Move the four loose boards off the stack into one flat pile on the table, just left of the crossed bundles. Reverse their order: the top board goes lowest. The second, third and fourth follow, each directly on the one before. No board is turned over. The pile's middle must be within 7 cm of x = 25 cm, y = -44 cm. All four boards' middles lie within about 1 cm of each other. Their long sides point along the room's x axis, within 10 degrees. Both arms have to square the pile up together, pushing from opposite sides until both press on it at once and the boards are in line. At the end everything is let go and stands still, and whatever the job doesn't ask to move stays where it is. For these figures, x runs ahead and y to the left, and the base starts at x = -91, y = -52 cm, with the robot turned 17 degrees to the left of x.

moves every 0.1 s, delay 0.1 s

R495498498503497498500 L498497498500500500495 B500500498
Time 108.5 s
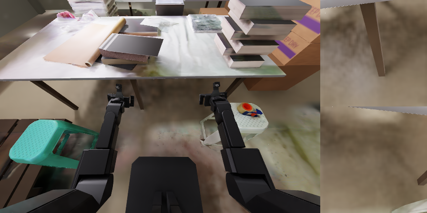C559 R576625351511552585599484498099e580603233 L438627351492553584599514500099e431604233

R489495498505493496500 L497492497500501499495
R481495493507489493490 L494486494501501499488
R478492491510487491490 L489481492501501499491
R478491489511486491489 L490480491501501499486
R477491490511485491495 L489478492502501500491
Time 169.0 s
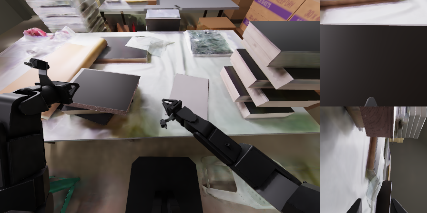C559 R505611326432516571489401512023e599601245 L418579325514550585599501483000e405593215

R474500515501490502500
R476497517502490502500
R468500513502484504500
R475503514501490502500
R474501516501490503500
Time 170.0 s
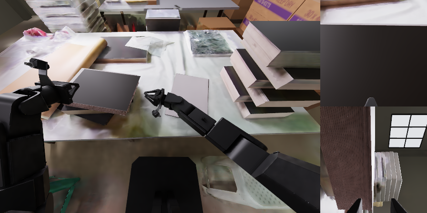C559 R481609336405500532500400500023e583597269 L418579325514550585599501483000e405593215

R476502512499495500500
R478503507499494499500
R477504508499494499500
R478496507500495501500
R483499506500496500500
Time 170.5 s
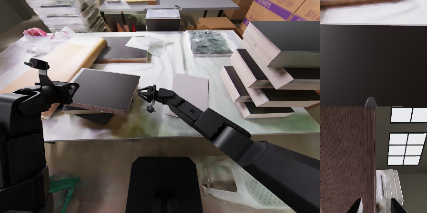C559 R470610341402499521501400500023e573594278 L418579325514550585599501483000e405593215

R487502503
R489501503
R488498502
R487497502
R487497502
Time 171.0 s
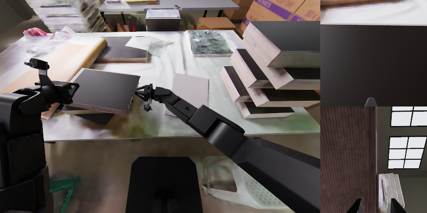C559 R466610342402499519501400500023e568592281 L418579325514550585599501483000e405593215

R487497501
R490498501e495493509
R493498501e498494508
R496498501
R499500501
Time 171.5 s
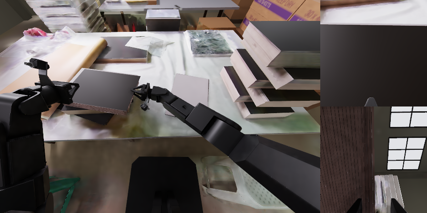C559 R463610343402499519501400500023e565591283 L418579325514550585599501483000e405593215

hold
hold
hold
hold
hold
hold
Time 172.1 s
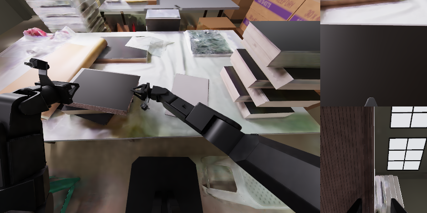C559 R463610343402499518501400500023e565590284 L418579325514550585599501483000e405593215

hold
R499499500499500500477
R499499500499500500477
R499498500500500501491
R499498499
hold
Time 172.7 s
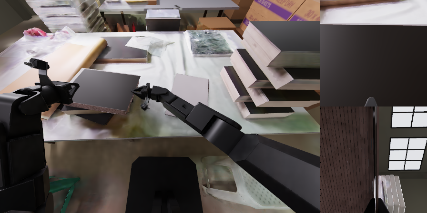C559 R463610343402500518500400501002e566590284 L418579325514550585599501483000e405593215

hold
R503489499500501500499
R506479498500502500499
R521477492502505501499
R537486490502510501499
R543496484501510501499
R540499483500510501499
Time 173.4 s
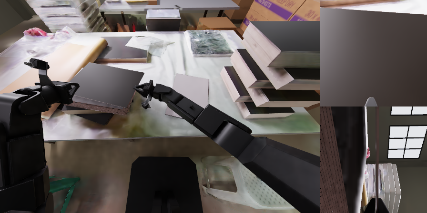C559 R470603342404501529500400501002e575592280 L418579325514550585599501483000e405593215

R537494485502511501499
R537491486503511501499
R539495485502511501499
R540497485501512500499
R537497486501512500499
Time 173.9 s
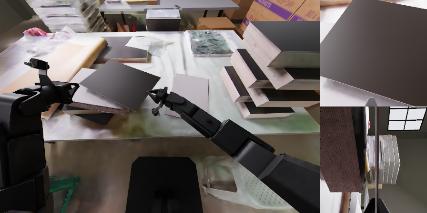C559 R488604336413501549500400502002e590597265 L418579325514550585599501483000e405593215

R537495486502512501499
R538495486502513501499
R533497487501511500499
R533497487501512499499
R536495488502515500499
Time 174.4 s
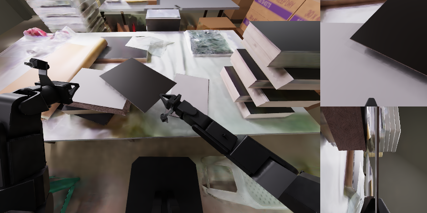C559 R504604331426501568501400502002e600599251 L418579325514550585599501483000e405593215

R529495488502511500499
R529498488501512499499
R534496489501516500499
R537495487501518500499
R535500486500518499499
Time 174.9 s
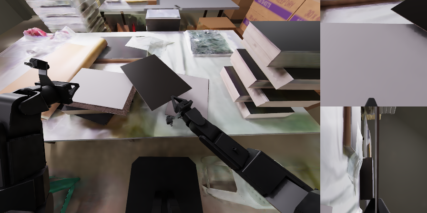C559 R519603327448501585501400501002e604600238 L418579325514550585599501483000e405593215

R530501488499517499499e504500475
R527503490498517498499e501501478
R523506490497516497499
R521509491495517499499
R515510492494516500499
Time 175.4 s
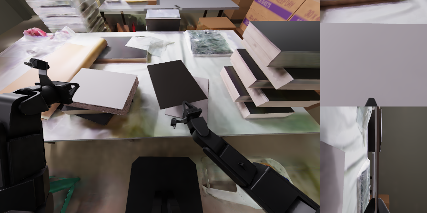C559 R535609323479508597498400508002e604601226 L418579325514550585599501483000e405593215

R510507494495514501499
R508503496498510501499
R507503497498510500499
R508506497497510500499
R504505496497509501499
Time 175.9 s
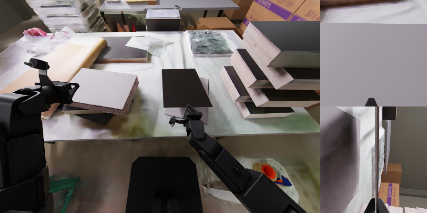C559 R539613321500517599500401517002e597604221 L418579325514550585599501483000e405593215

R506507496497508500499
R506507497498510500499
R507508498497513499499
R504510497496512500499
R503507497498510500499
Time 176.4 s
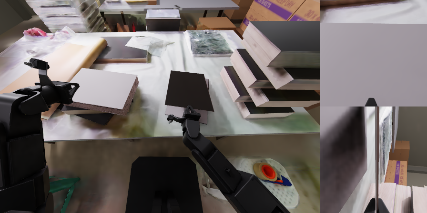C559 R541615321518521596505402521002e589607219 L418579325514550585599501483000e405593215

R505506497499509499499
R504506498499505499499
R502505498
R504504498
R504503498
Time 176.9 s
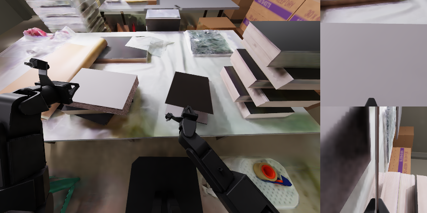C559 R541616320526523594507403521002e583609219 L418579325514550585599501483000e405593215

R504503498
R502503498
R501502499
hold
hold
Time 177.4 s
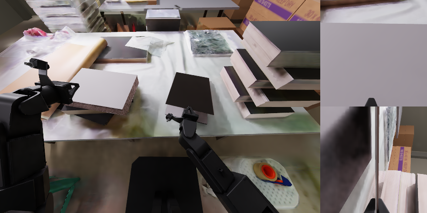C559 R542617320527523594506403522002e584609218 L418579325514550585599501483000e405593215

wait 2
R500505501 L502500500
R501509502 L504500500
R501512502 L509500501
R500511501 L514500502
R499512499497500501514 L520499504500502499500
R498514497494500502511 L521497505
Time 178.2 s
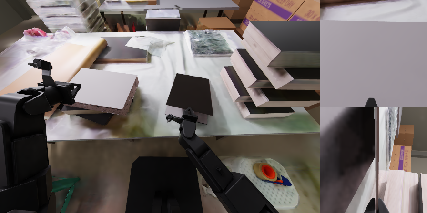C559 R543620321527523594506403522003e583609218 L421579325514551585599501484000e407594216

R497522494489500504520 L524497505
R496527491486500504512 L529499505500502499500
R496527489486500504506 L533499507
R496526488486500505500 L534497508501502500500
R496518488490500504500 L538498509500503500500
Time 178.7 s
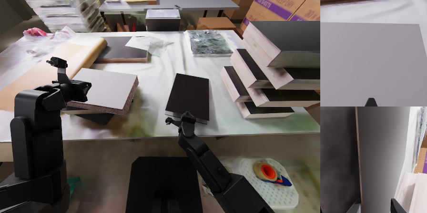C559 R542631317525543587512410541023e581609216 L431580327513553584599501484000e412598222

R496508489494500502500 L541499509500503499500
R495502487497500502500 L542499511501503499500
R494497485 L542500511500503499500e518508523
R493495488 L531500508e509504518
R493491490 L530500509500503500500
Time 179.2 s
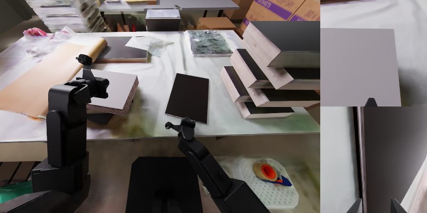C559 R541636311525551582513414549023e580609212 L448581332515554583598501482000e421603232

R492486491 L533503511
R492486491 L537502511500503498500
R494486495501501504500 L534506512498503499500
R497485499501503507500 L531509514e516503520
R496486502501503508500 L532507514498502499500
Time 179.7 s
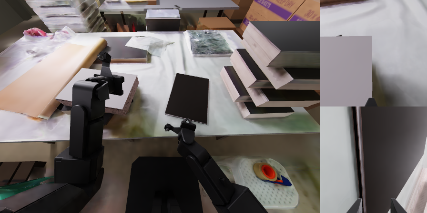C559 R540632307525551582516414548023e580609209 L461583336515555582598502481000e429606240

R506484507501506509496 L534508513498503500500
R512482511500508512500 L532509515498502500500
R514480513501507510500 L533509513498503499500
R517481518502507511500 L530510515
R523481525503509512500 L531512517498502500500
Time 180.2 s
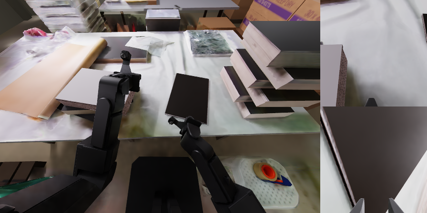C559 R544628310525557578535419548019e577609208 L476586342517557581598502478000e439607248

R523481525504508510500 L531512515497502500500
R522484524503507510493 L527511515498502500500
R524488525501507510493 L527513515498502500500
R527487528502508510500 L528514516497502501500
R527490529502508510500 L530514517497502500500
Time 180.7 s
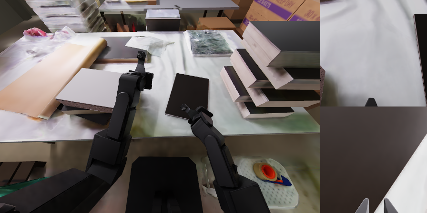C559 R557623320525561576555427540012e576610214 L488592349518559579597502476000e447607254

R527498526500507510500 L527515518498502500500
R527501527500507510500 L526517517497502501500e507494519
R528501528500508510496 L525519517496502502500e504492521
R528502528500508511500 L526519518497503502500
R526502526500507510500 L522520517497502501500
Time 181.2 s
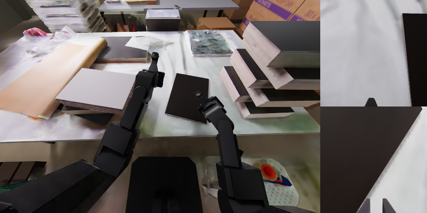C559 R571622332523565573573439531008e576611223 L500598358519562576597502474000e453604262

R525504525500508510500 L525524516496503501500
R525506526500508511500 L526525519496503501500
R521505523500507510500e506498522 L521522516496502501500e503490521
R519506521500507510493 L520525515496503501500e501489521
R519509521499507511493 L516528517497504504500
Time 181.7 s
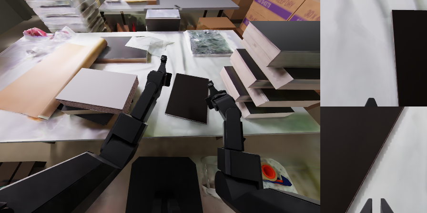C559 R581624343520569570587454520003e576610233 L510608366522565573596499471000e458601269

R521507519499507509500 L509529515495501503500
R516505518500507509500 L513531511495502502500
R514508516500508512500 L517532511495504501500e505488518
R512508514500507510500 L512530510495503502500e501487519
R508509514500508512500 L505529510496503504500
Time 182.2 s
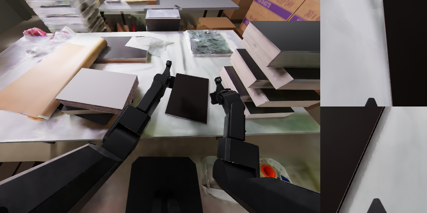C559 R590629349517573566595470508000e575609241 L517622372524570568594499467000e460597276

R504512513500509515500 L502534508494503503500
R501508510500506510500 L500526503495502503500
R499509508500506510500 L502520501496502502500
R499511508500509514500 L506517501497504501500
R497510508500508513500 L504517500496503501500
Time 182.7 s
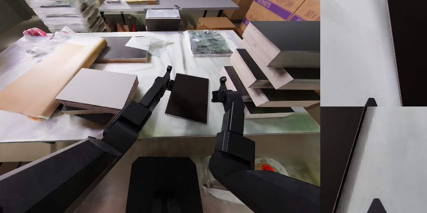C559 R594634352513576564599489494000e572609245 L517633375524574562593500463000e460593281

R496505507501505509500 L502513500497502501500e498492510
R496506503501502505500e503500501 L503511499e497493508
R497509502e507500499 L498511501500501503500
R497506502 L493509501
R500508497 L495509498
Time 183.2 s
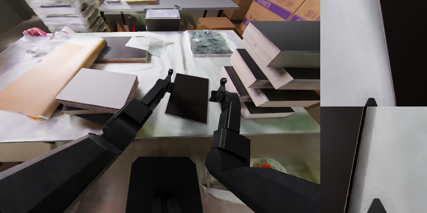C559 R592638354508576564599500486000e569609247 L519639374526577559592499460000e460591284

R502508496 L497507498
R502507497 L497508497
R501506496 L496509495
R501504496 L495511493
R501503496 L496510493e492500500
